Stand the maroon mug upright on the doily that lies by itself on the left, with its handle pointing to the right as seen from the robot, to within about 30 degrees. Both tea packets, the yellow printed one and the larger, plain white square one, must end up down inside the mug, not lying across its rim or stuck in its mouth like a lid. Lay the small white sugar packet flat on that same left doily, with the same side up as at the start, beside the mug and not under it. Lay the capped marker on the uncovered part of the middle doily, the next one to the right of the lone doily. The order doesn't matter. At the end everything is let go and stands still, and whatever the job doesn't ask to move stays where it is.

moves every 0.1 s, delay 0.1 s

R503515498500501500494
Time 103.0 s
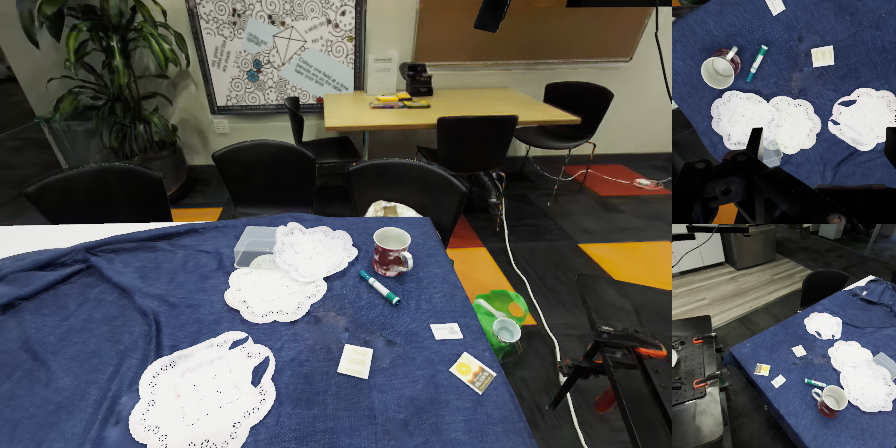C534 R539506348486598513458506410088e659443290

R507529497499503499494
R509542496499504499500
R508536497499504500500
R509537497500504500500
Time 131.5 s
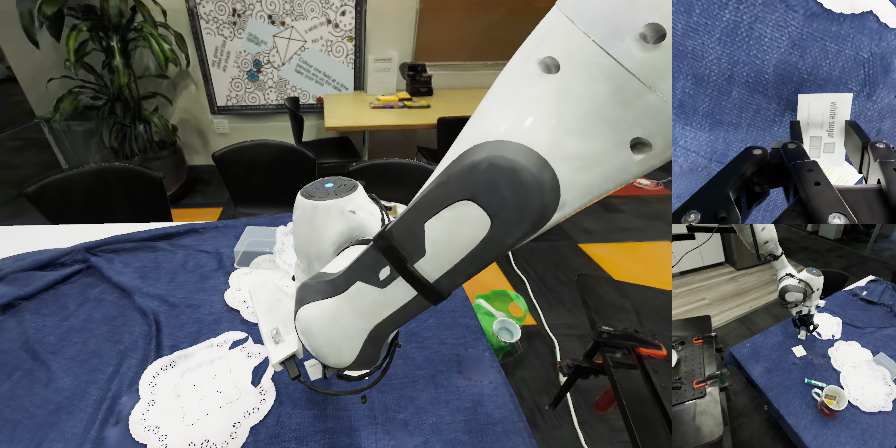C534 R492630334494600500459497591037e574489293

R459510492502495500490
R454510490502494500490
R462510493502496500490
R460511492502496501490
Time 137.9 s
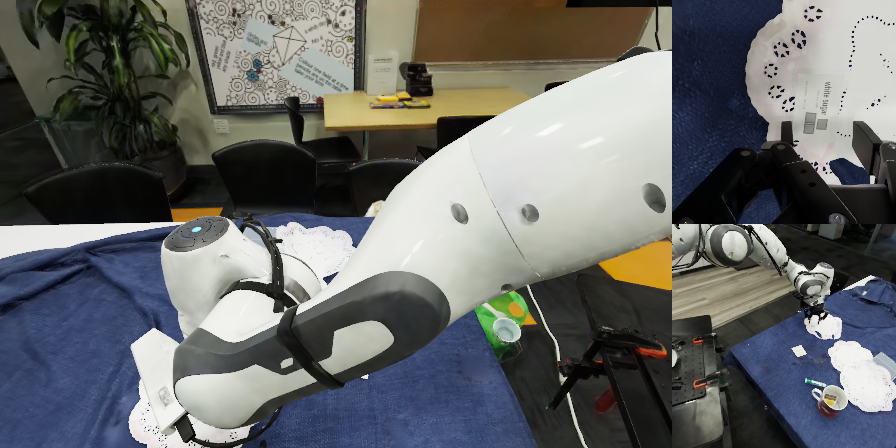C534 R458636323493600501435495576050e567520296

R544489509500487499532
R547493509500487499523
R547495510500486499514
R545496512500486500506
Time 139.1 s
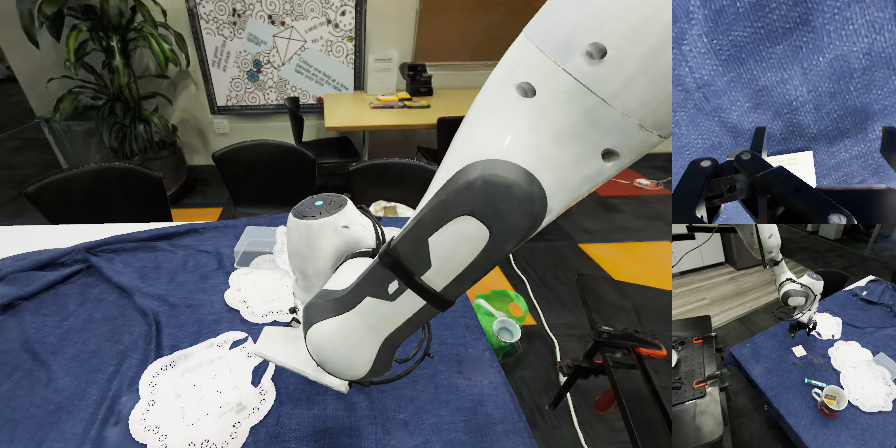C534 R497636333501600498408501539084e574491299

R526503514501490502500
R519507513501492502500
R512509512502493502500
R507509512502495502500
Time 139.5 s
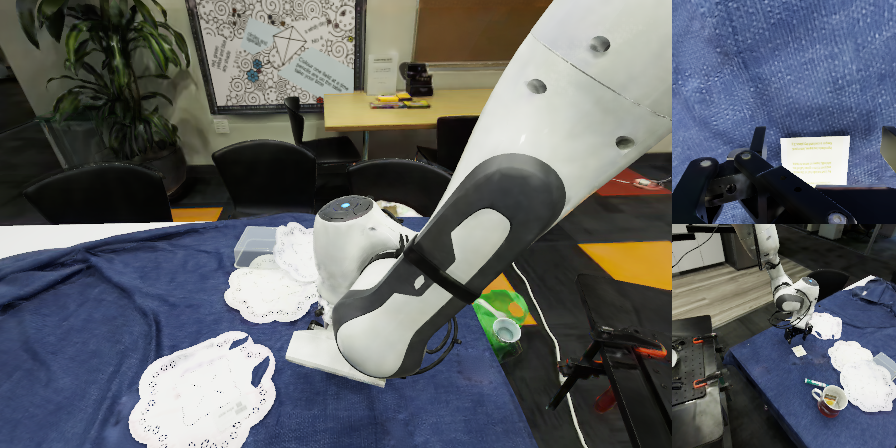C534 R506639335502600498404503529084e575488301

R502508511502496503500
R499509511501498503500
R496510511501499503500
R495511512501501503500
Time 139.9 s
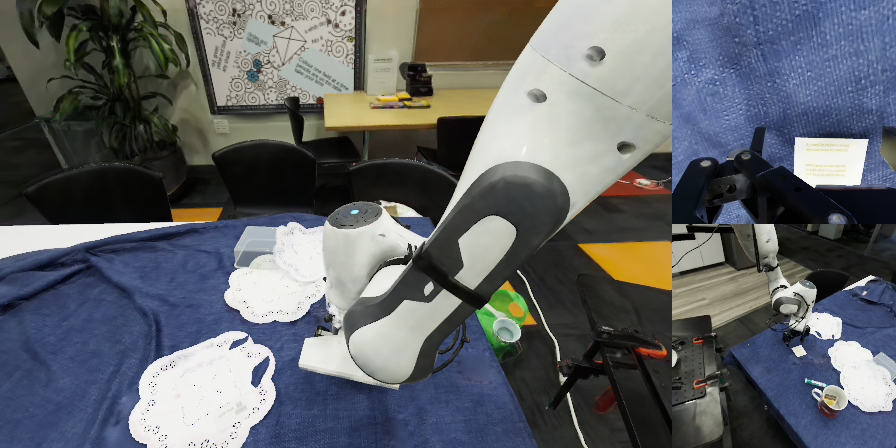C534 R508640335503600499403503524084e575488302

R493513513502501503500
R493514513502501503500
R492512513502501503500
R492510513502501503500
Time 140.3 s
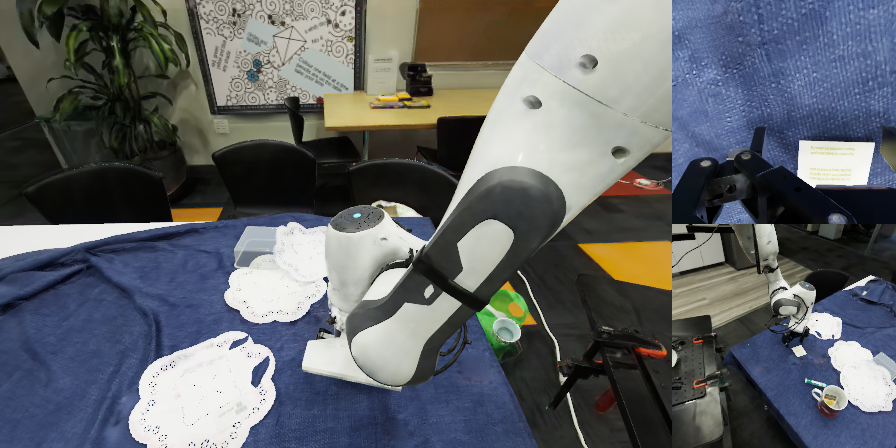C534 R509642334503600498403503523084e575489303

R491507513502502503500
R490506513502502503500
R490506513502502503500
R490506513502502503500
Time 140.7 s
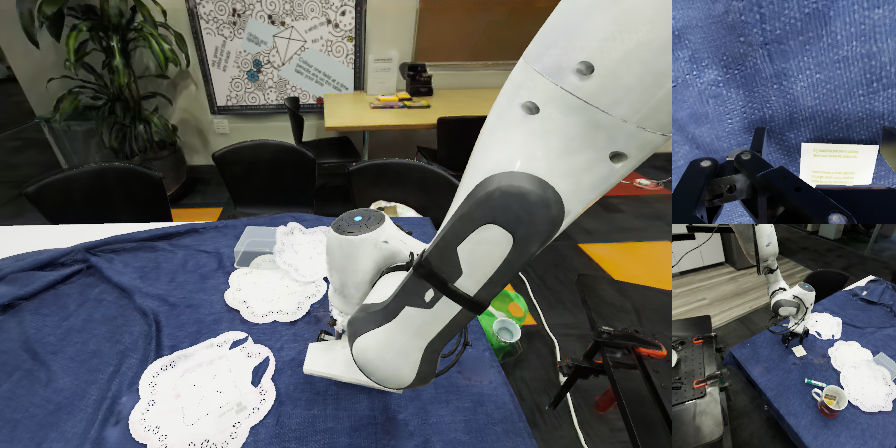C534 R509643335503600499403503523084e575490303

R491506511501502502500
R493505508
R495504504
R497502501
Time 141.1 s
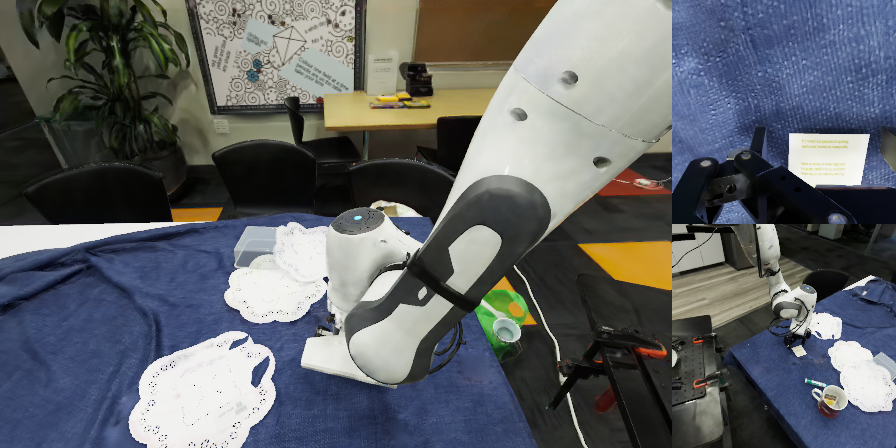C534 R507644338501600500403501525084e574491304

hold
R500499498
R501498498
R501498499
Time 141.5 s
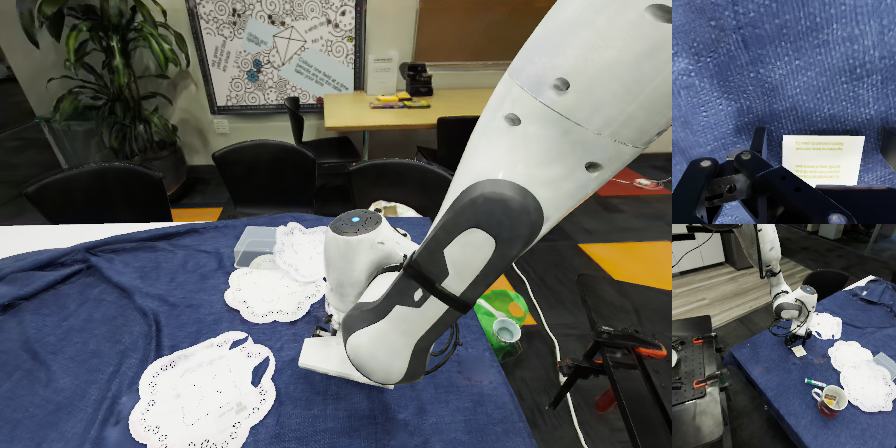C534 R506645338500600499403500525084e574492305

R502498500
R502498500
R502498500
R502498500
R502498500
R502498500
R502498500
R502498500
R502498500
R502498500
R502498500
R502498500501500500460
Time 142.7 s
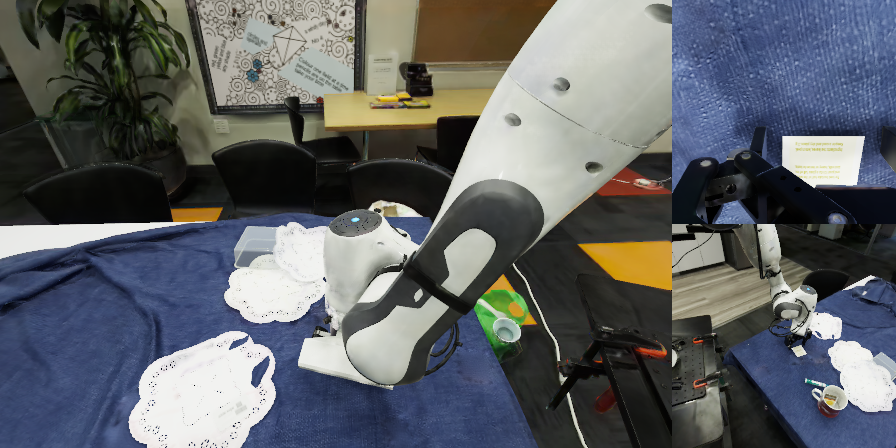C534 R506645338500600500403500525084e574492305

R502498500501500500460
R501498500501500500460
R501499500501499500460
R501500500501499500468
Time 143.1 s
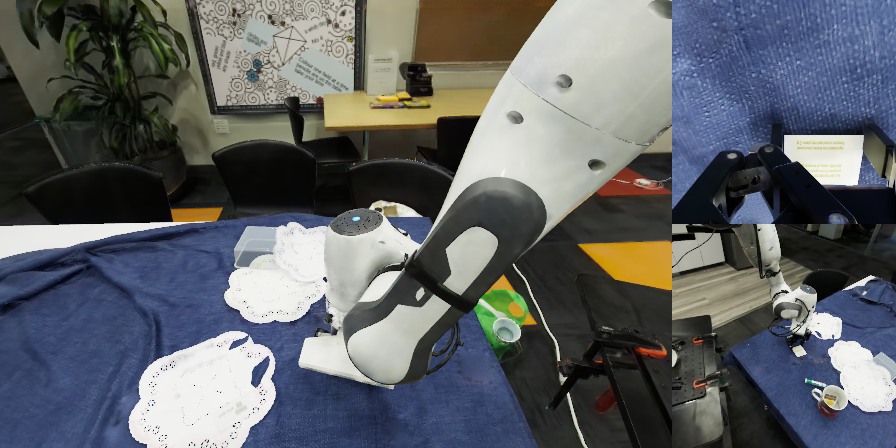C534 R507644338500600500403500525059e574492305

R501501500500500500473
R500501500500500500473
R499501500500500500473
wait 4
R500490502497501501490
R500478504495503502490
R503467512489505503490
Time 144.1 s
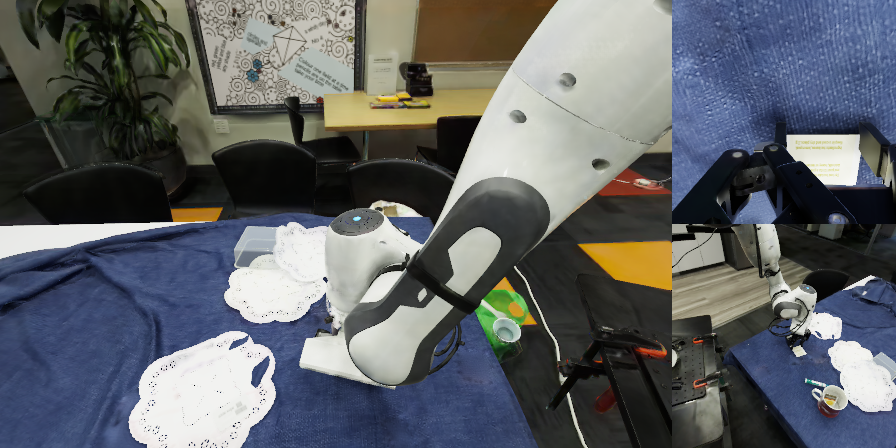C534 R507644338500600500403500525057e575491305

R507458518484507505490
R513454526478509506490
R516451532474510507490
R517451537472510509490
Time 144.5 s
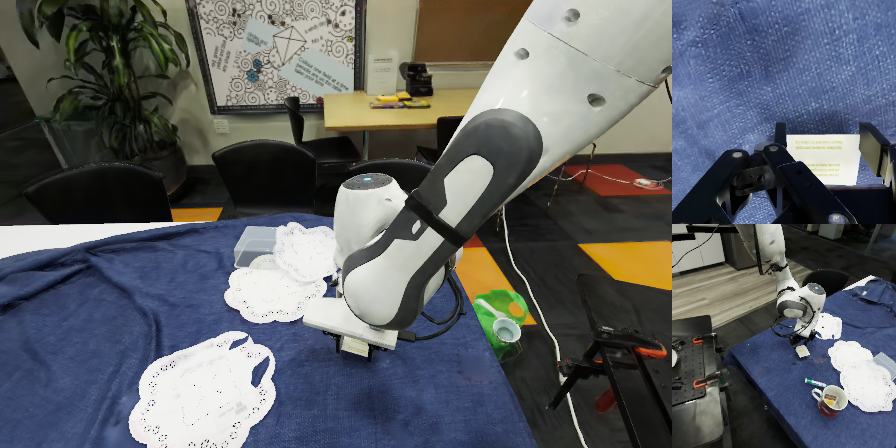C534 R508635345496599490405499533057e580485313

R516451539471510511490
R514454539472510513490
R510456539473510514490
R505461536475509514490
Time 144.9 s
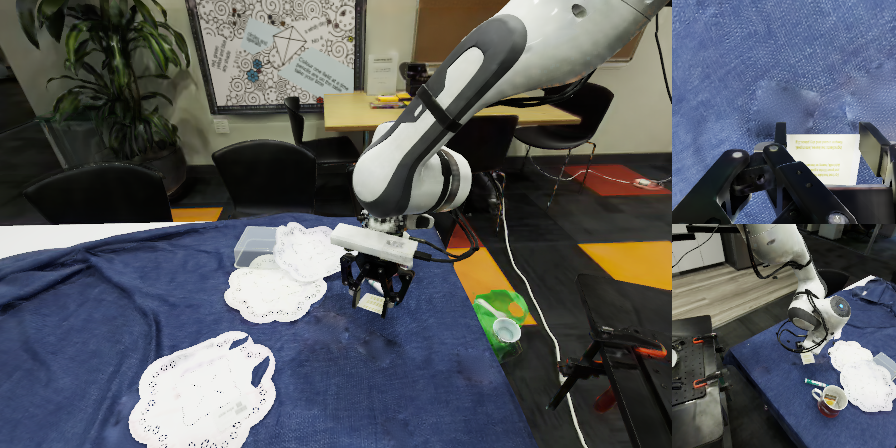C534 R516622360486594468410501544057e591478330

R501465534477508515490
R497471529481507514490
R496474530482507514490
R496476533482507514490
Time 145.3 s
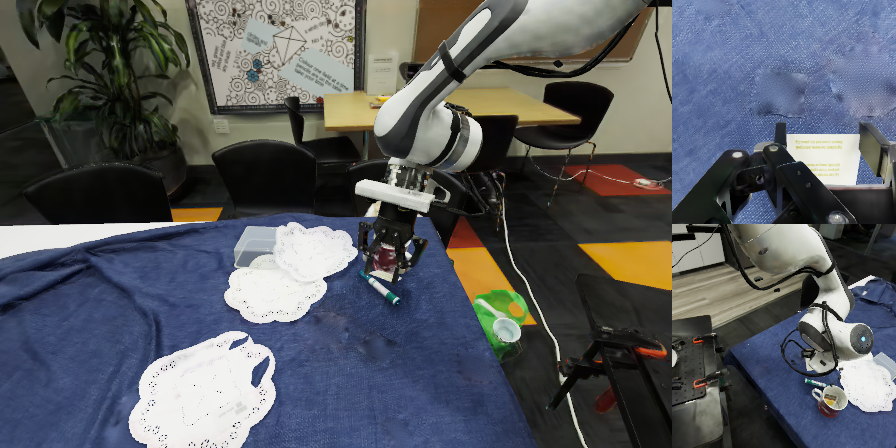C534 R521613372473584453415502552057e600477340

R495479531483506514490
R496482537483507515490
R496484541482508516490
R495487539484507516490
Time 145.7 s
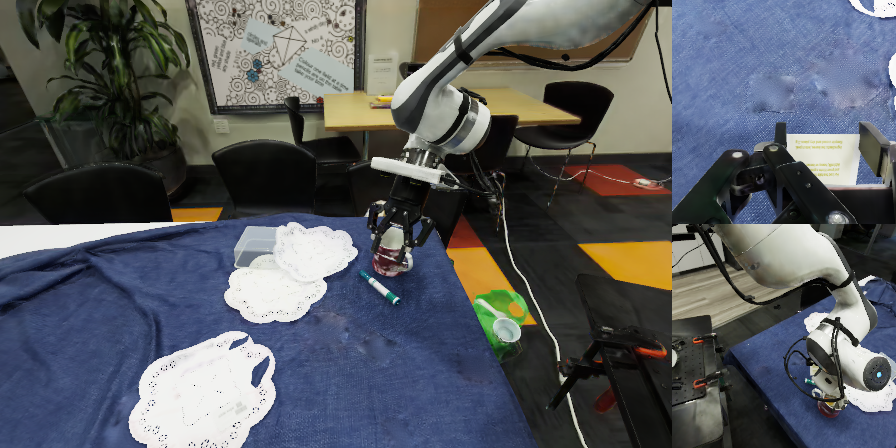C534 R525608381463575445419503558057e606480347

R496488542484508517490
R496488545484508518490
R496488544484508517490
R496488544485507517490
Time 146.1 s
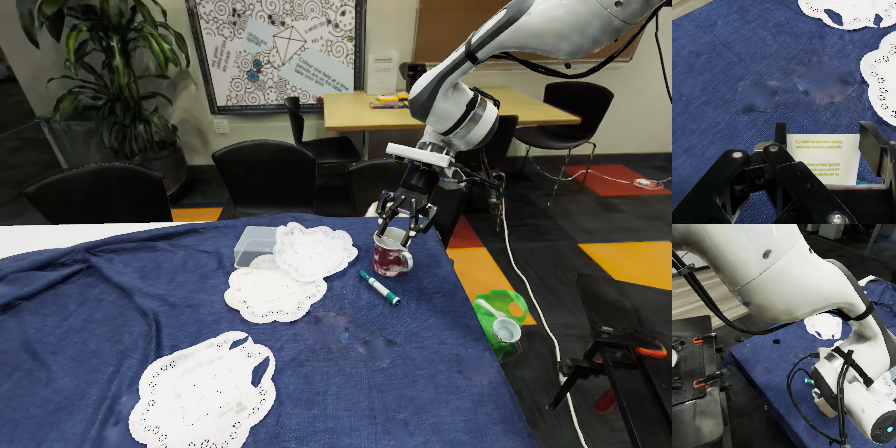C534 R528605392451562439424503564057e612486356

R495489541487507517490
R493490536489506516490
R492490531491505514490
R491490525493504513490
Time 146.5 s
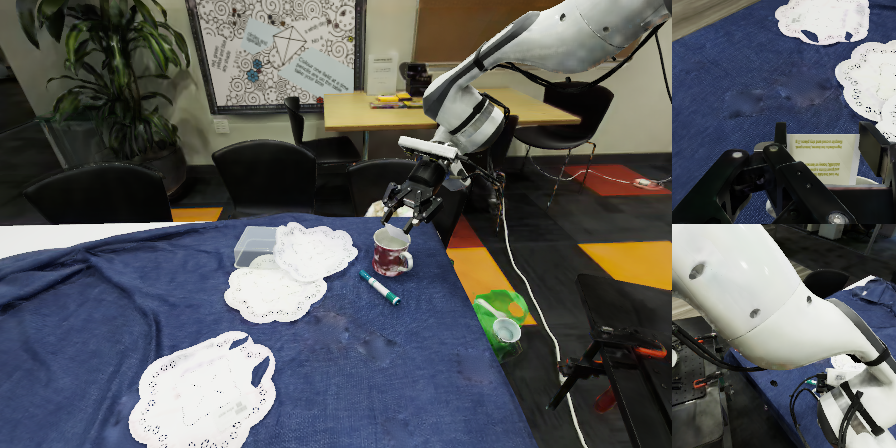C534 R531604402442551436428503569057e616495362

R491492522493503512490
R491493519494503511490
R492494519494503510490
R493495519494504510490
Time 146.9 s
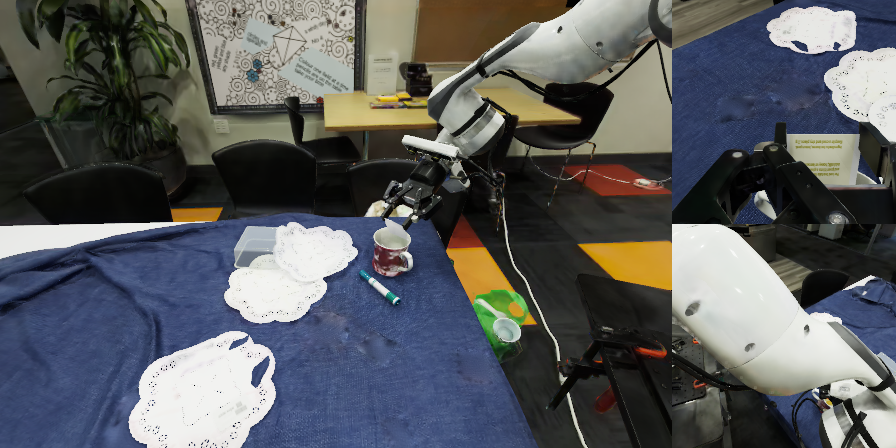C534 R531604406438545436429503570057e618500365

R494494519494504510490
R495494519494504510490
R495493517495504509490
R494492514496503508490
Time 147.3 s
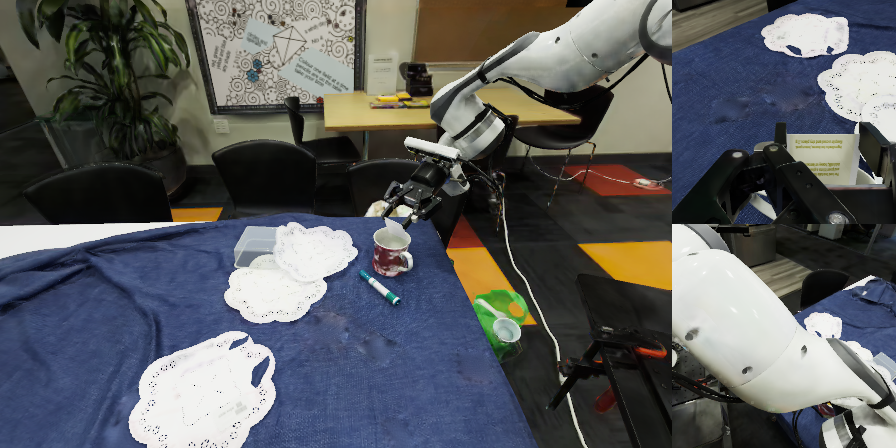C534 R532605409435541436430502572057e620504367

R493491511496503507490
R492490509497502507490
R492490509497502507490
R493490509497502507490
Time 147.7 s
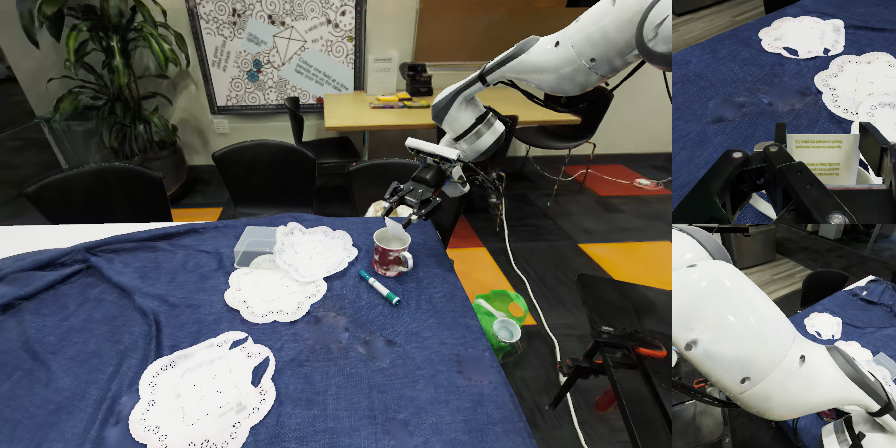C534 R531605410434539436431502572057e620506368

R496492508497502505490
R498496507498501504490
R499498504
R498500501
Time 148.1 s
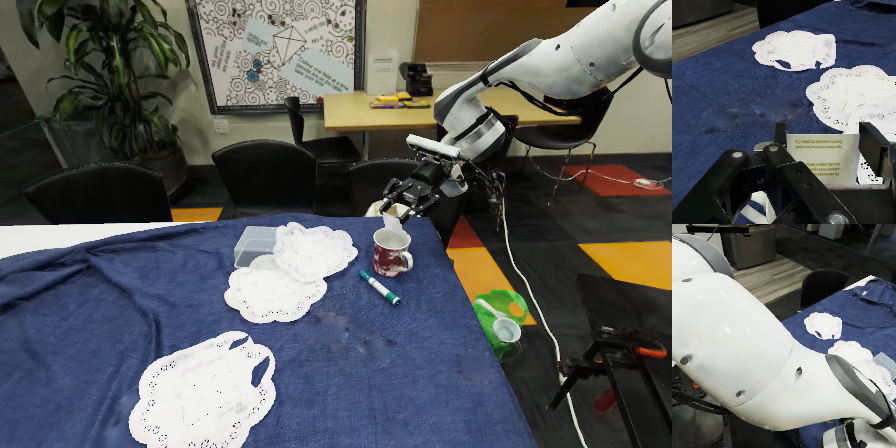C534 R530603412431534436432500573057e621508369

R498500499
R498500498
R499500498
hold
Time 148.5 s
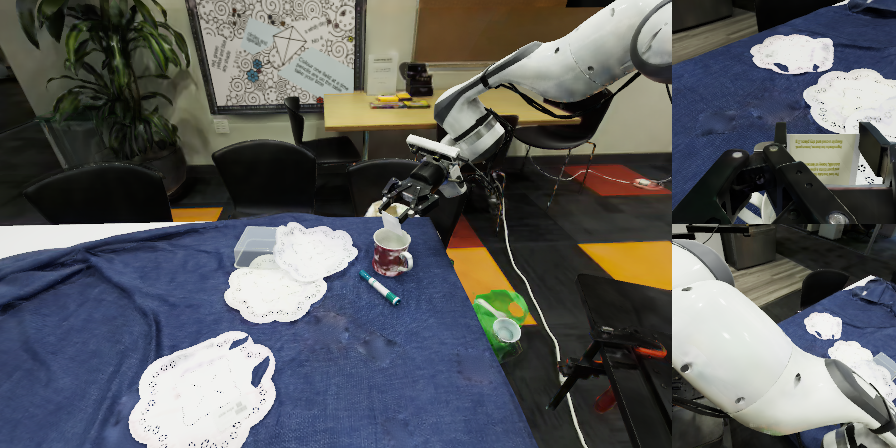C534 R530603412431533436432500573057e622510369

hold
hold
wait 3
R502501499
R502501500
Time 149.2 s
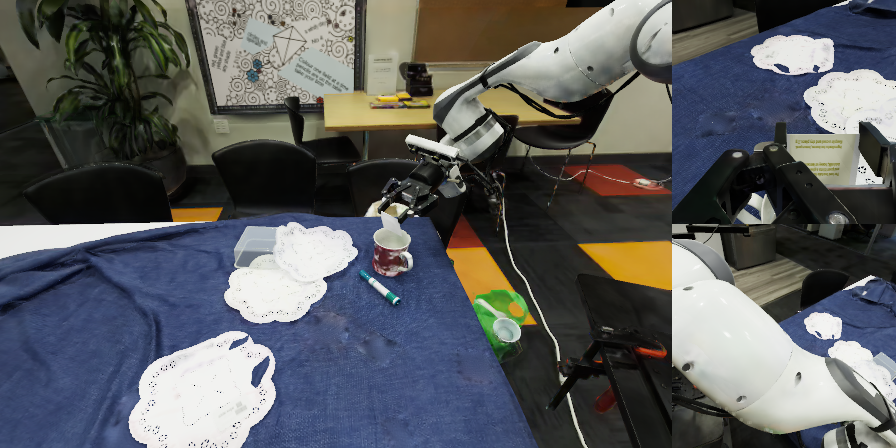C534 R529603412431533436432500573057e621510369

R503501500
R502500500
hold
hold
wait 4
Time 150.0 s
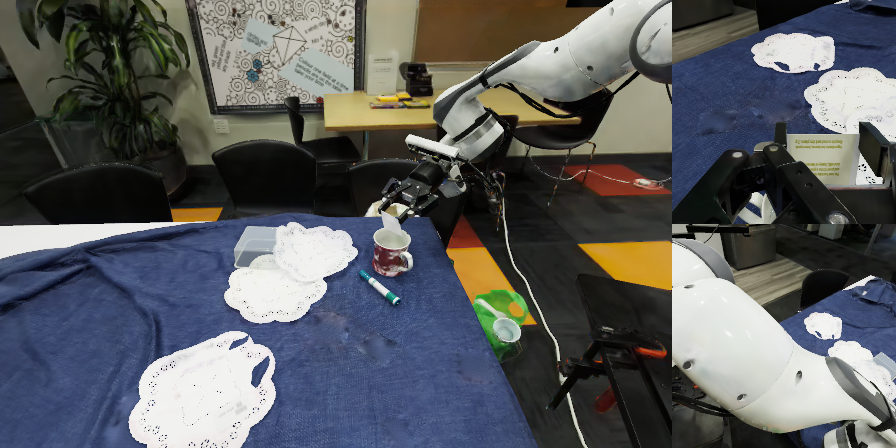C534 R530603412431534436432500573057e621510369

hold
hold
R502508500
R502515501
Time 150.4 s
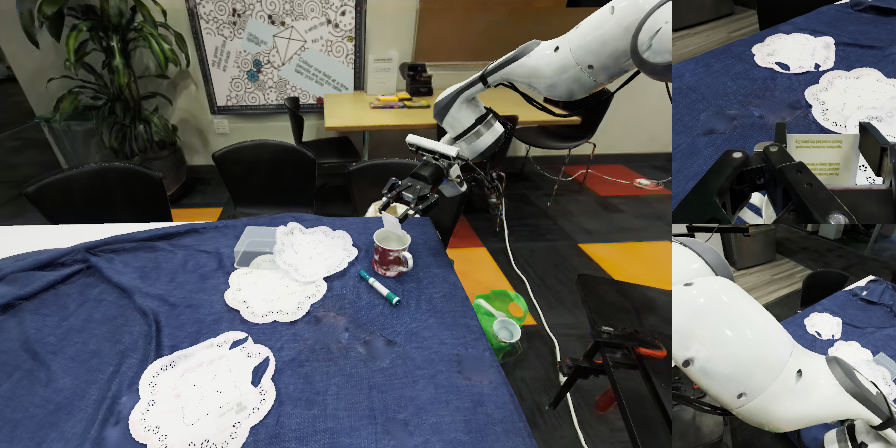C534 R530602412431534436432500573057e621509369

R502526502
R501535503
R500542504
R499545507
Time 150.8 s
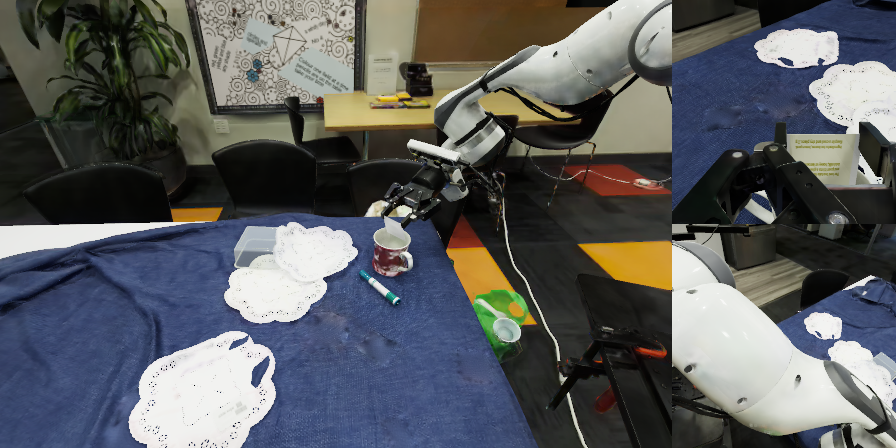C534 R532607411432534435432502573057e621511369

R498541508
R497535509503500502490
R497526509503499502490
R496518509503499501490
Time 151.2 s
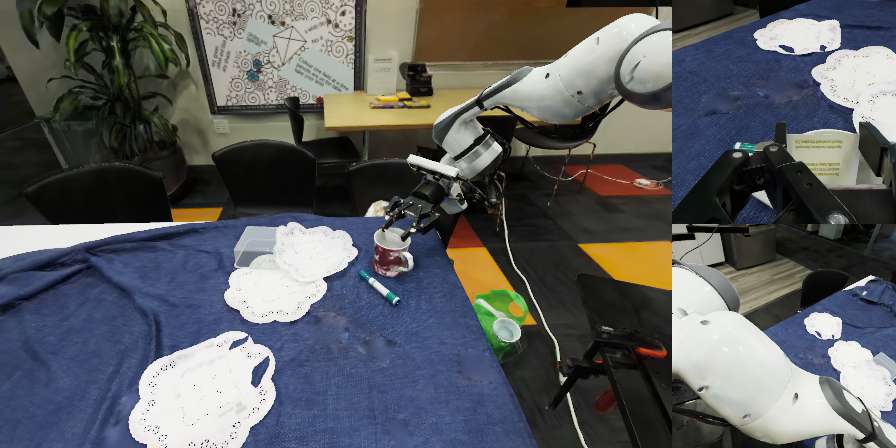C534 R532615411431533435432503574057e621518370

R496512508503499501514
R497510507503499501500
R498509506503499501500
R498510505502499501496
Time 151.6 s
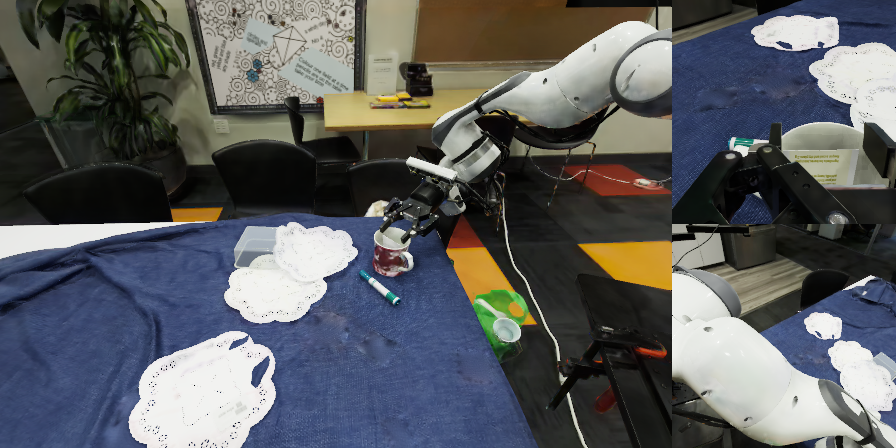C534 R532617412431533436432502574067e621521370

R498509505502499501490
R498506505502499501492
R498501505
R498498504
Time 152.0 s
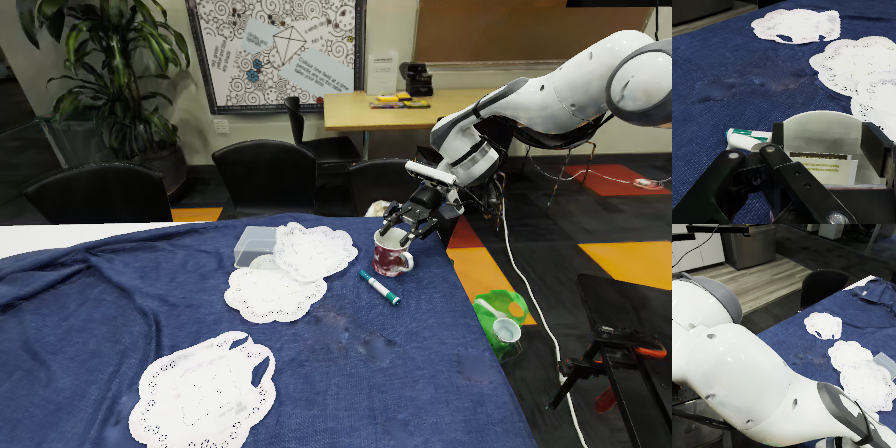C534 R532620412432534436432501573061e620524370

R499496501
R500496499
R500496498
R501496498
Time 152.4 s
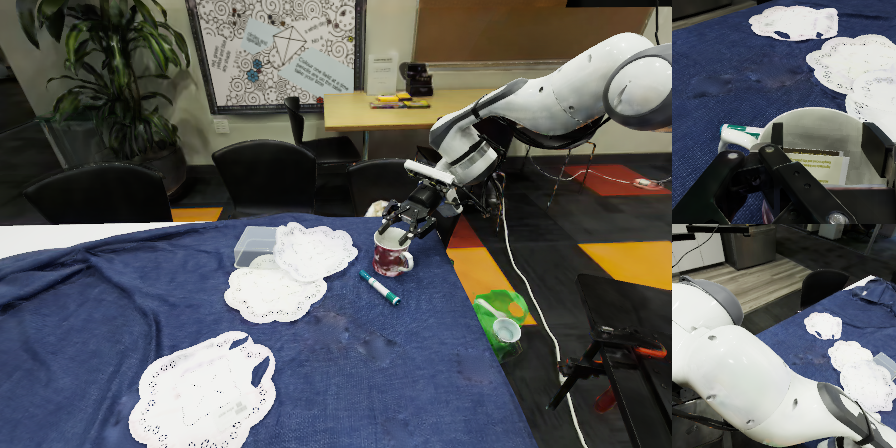C534 R531620413432535436432500573061e620525370

R501497498
R501492498502497497500
R502488498505495494500
R502486499510491489500
R501486499513488484500
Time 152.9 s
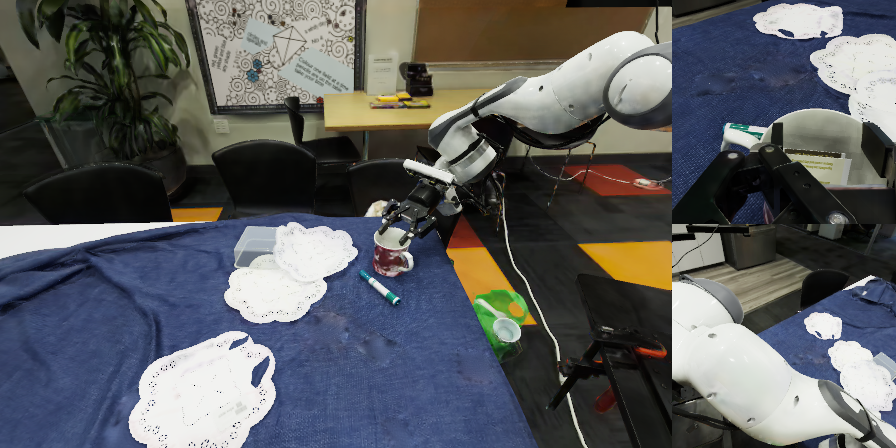C534 R531619413434538435429499571061e619524369

R501488500516486481500
R500490501517486480500
R500493502518486480500
R501495503519487481500
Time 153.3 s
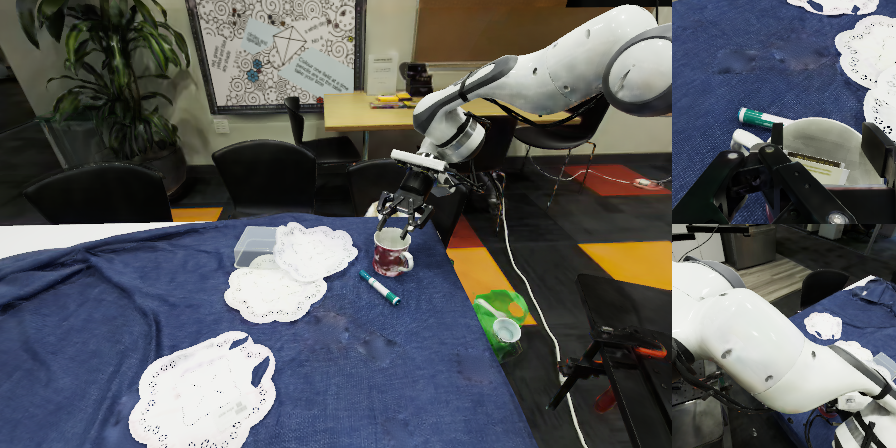C534 R531616412451555432419501559061e614518367

R502496504520487482500
R501496505520487483500
R501495505520487484500
R500494506521487484500
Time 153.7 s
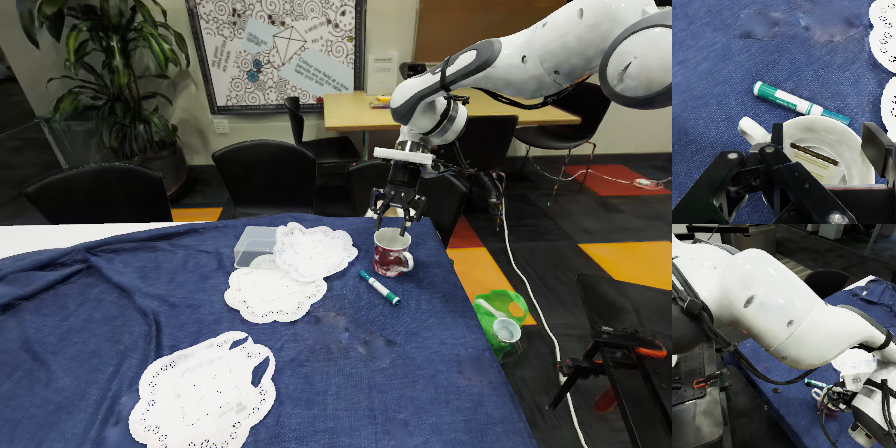C534 R530615411473573437411506545061e606513362

R499494506521487486500
R499494505521486487500
R499494504521485488500
R500494503521485489500
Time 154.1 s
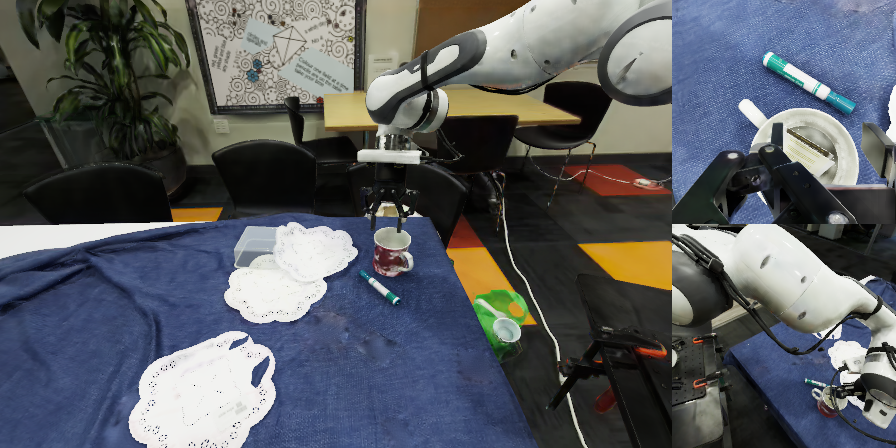C534 R529614412493586450406511531061e598509356

R500494502521484490500
R500493501521483491500
R500493501520482493479
R500492500519481494479
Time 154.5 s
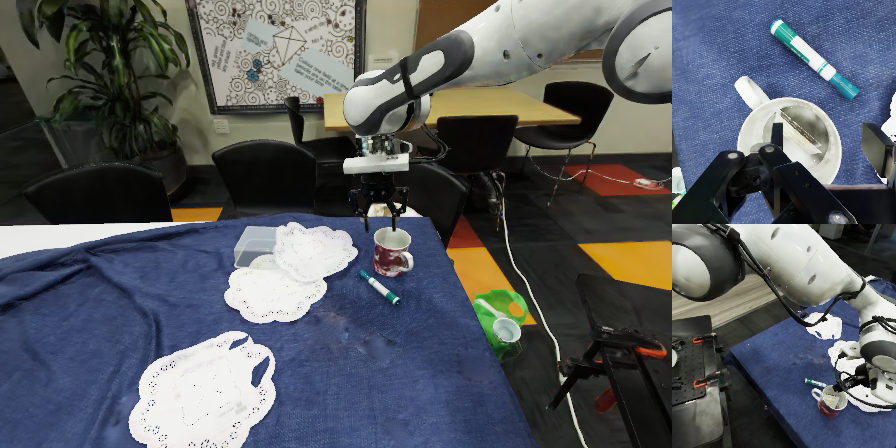C534 R526614412510594469403516517059e592505349

R501492499518479496482
R501492499516478497492
R502494498514478499500
R502495498511478500500
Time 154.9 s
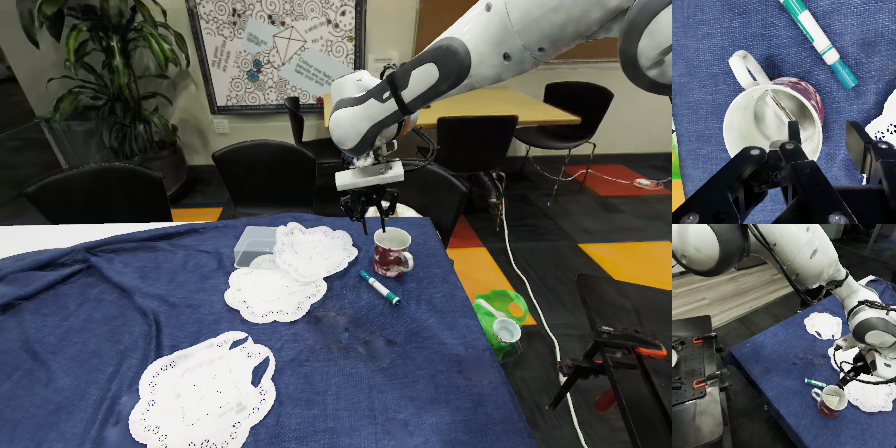C534 R522614412520597489402520499039e587500341

R504495499508482500500
R507497500506482501500
R508499501505482501500
R509500501504482501500
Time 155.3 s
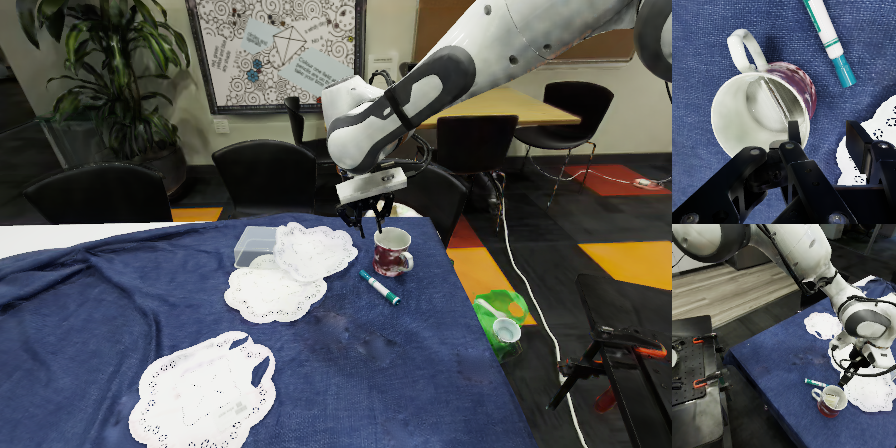C534 R520615412521598501404521482039e585497337

R509498500503487501500
R508495498502492501500
R507493498501496501500
R507492499
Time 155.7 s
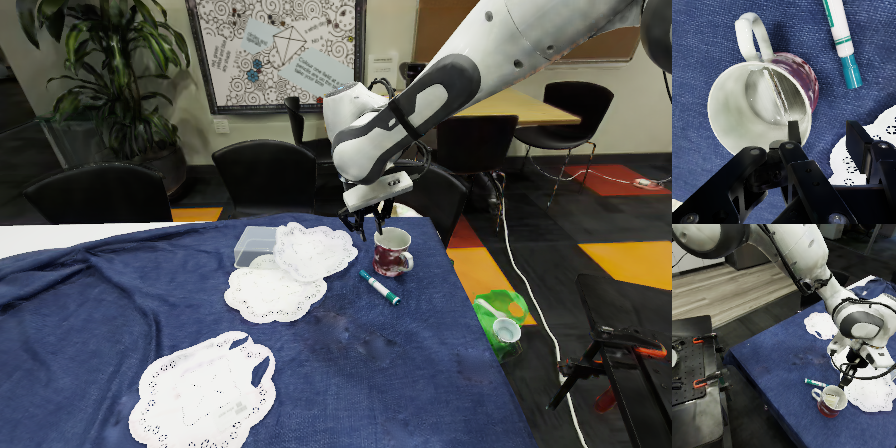C534 R521617412521598505407522471040e585496336

R507492500
R507492500
R508494498
R508498496
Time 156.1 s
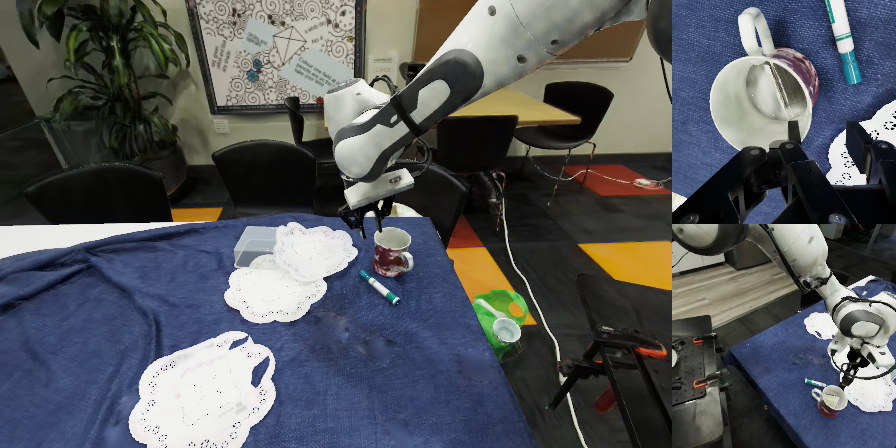C534 R521615413520598507407521470040e585494335

R506502496
R504504497
R501504499
R499503500
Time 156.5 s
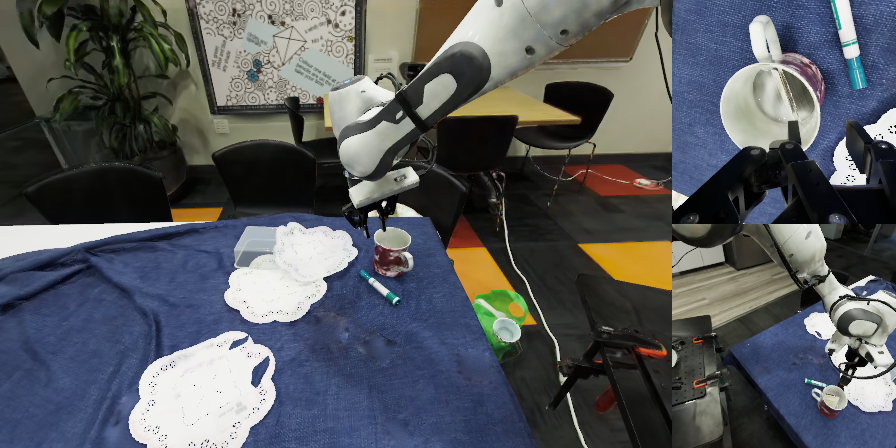C534 R523614412520598506407521470040e586492335

R498501501
R498500501
R498500501
R498500501
R498501501
R497501501
R497501501
R498501501
R498501501
R498501501
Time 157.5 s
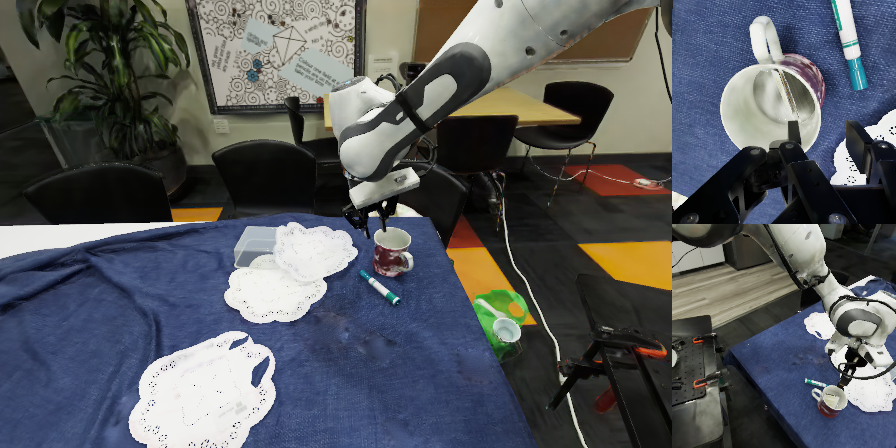C534 R523614412520598507407521470040e586492334

R499502500
R499502500
R500502500
R500502500
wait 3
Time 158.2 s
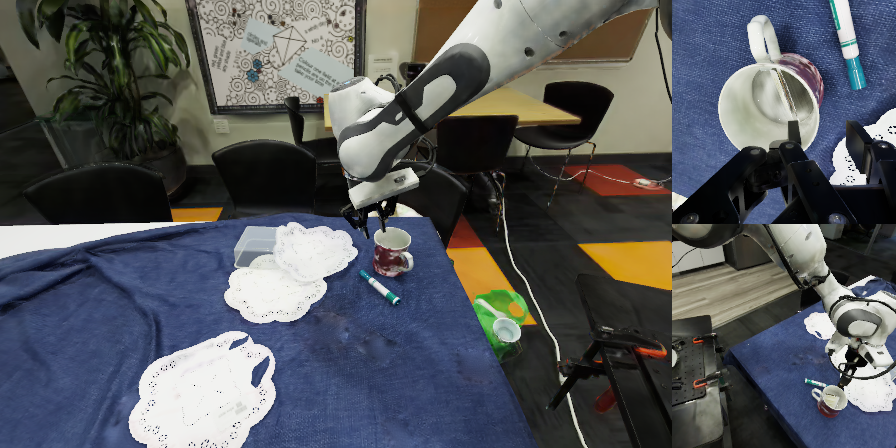C534 R523615412520598506407521470040e585492335

hold
R501506501
R503512501
R504518501
R504521502
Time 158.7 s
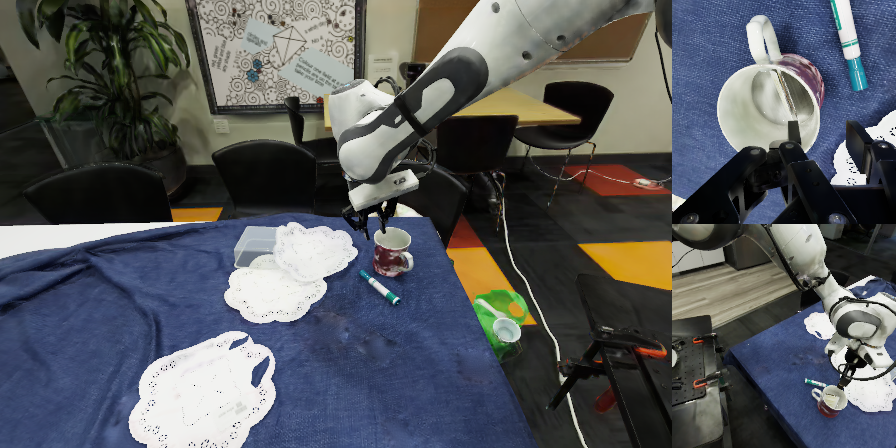C534 R523616412521598506407521470040e585493335

R502517503
R500515504
R500512504
R500511504
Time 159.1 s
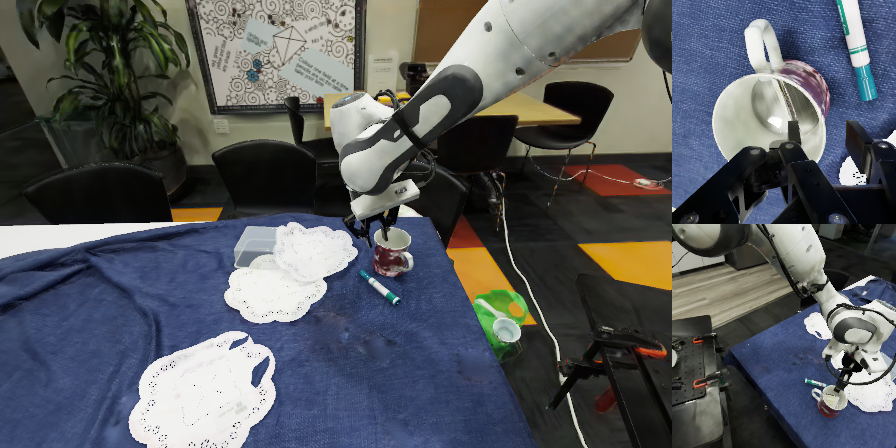C534 R525622411522597506407523470040e584496335

R500511504
R500511504
R499509504
R499508504
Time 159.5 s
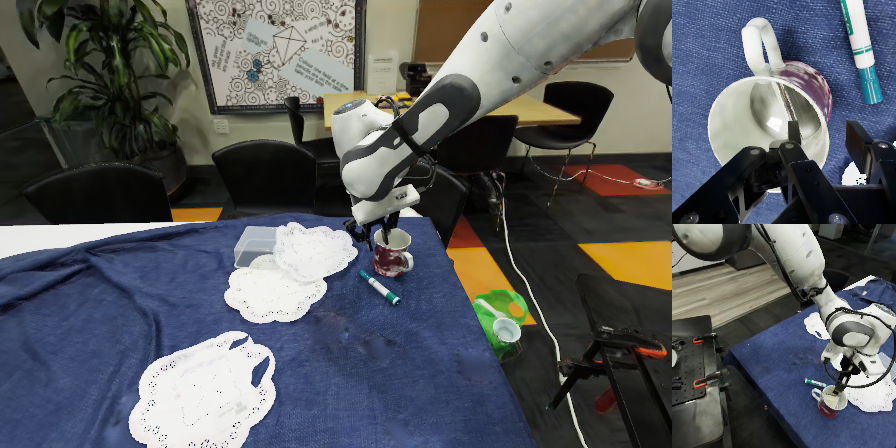C534 R525624412522597506407523470040e584498336

R499507503
R498505503
R498504503
R498502503500500502460
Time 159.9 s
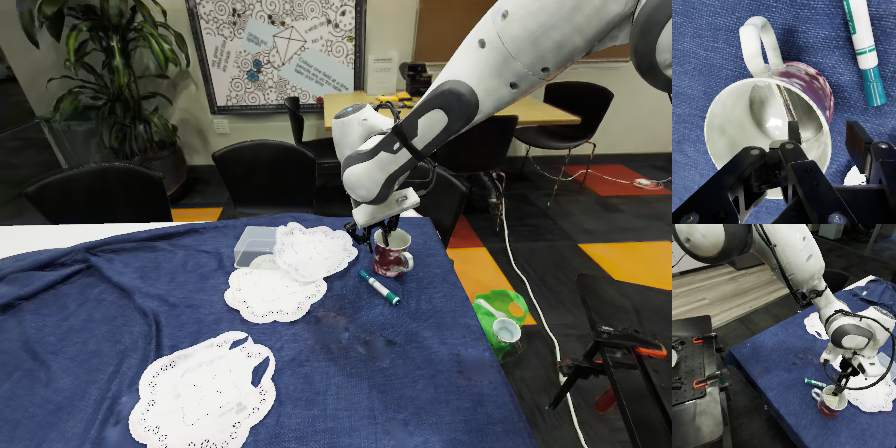C534 R525626412522597506407523470040e584499336

R498501503500500502460
R498501502500500502463
R498501502500500502473
R498501501500500502482
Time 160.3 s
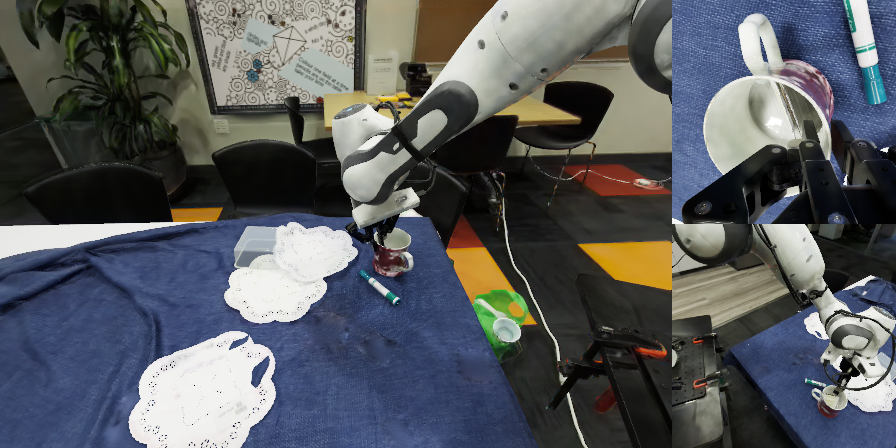C534 R525626413522597506407522470013e584499336

R499502500500500502491
R499501499500500501494
R500501499500500501494
R500501498500500501494
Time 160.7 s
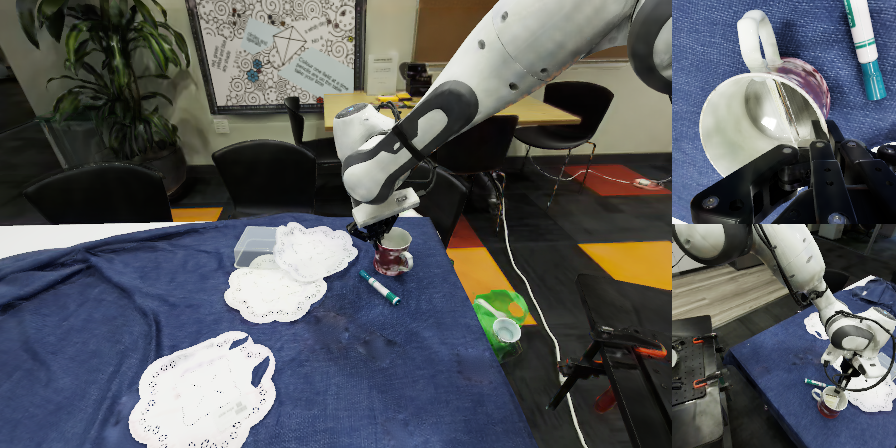C534 R525626413520598507407521471006e584499337

R500501498
R500501498
R500501498
R500501498
R500501498
R500501498
R500501498
R500501498
R500501498
R500501498
R500501498
R500501498
R499491496500496500494
R497481494500492500494
R491474488500486500494
R487468481500481500494
R483465473500477499494
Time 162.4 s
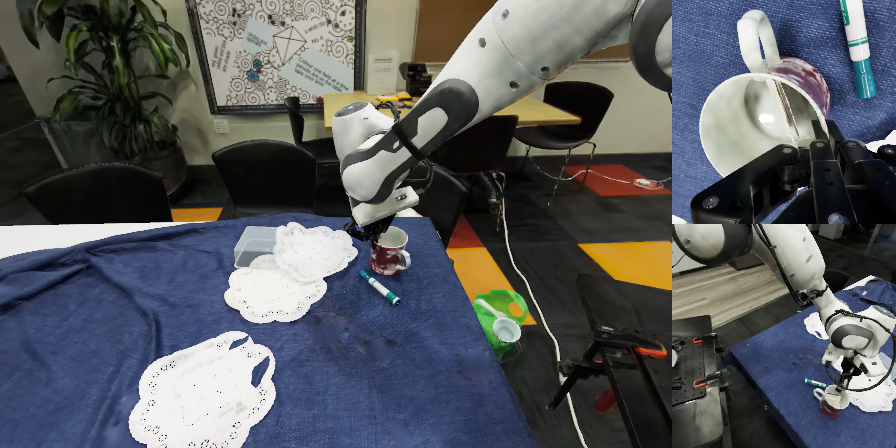C534 R522625413518598507409519463006e584498336

R482465468501474498494
R480468464501472497494
R480472462502472497494
R480475462502471497494
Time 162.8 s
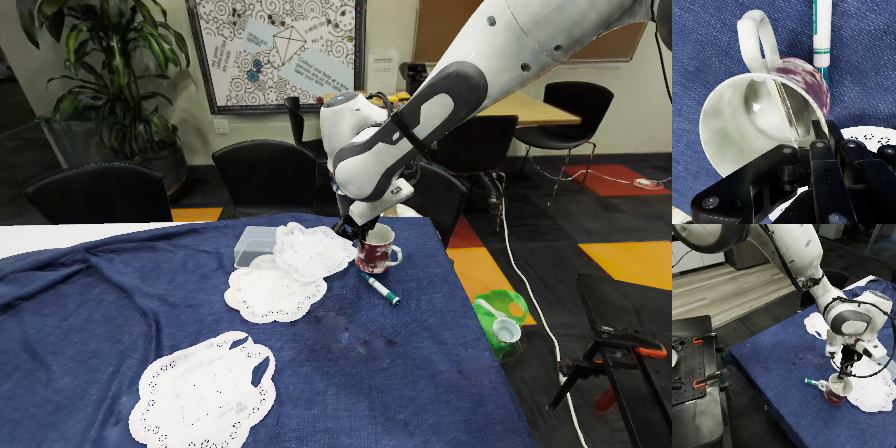C534 R513619405514598510420518442006e584494333

R480477464503471497494
R480478465503471497494
R480478466503471497494
R479479466503471497494
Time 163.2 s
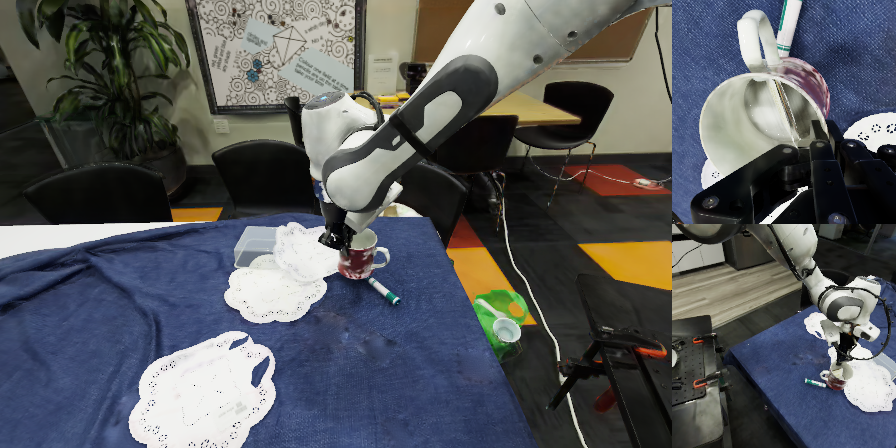C534 R504616395511598514440518422006e583491329

R479479466503471498494
R478481466503471498494
R478482466503471498494
R478483466503471498494
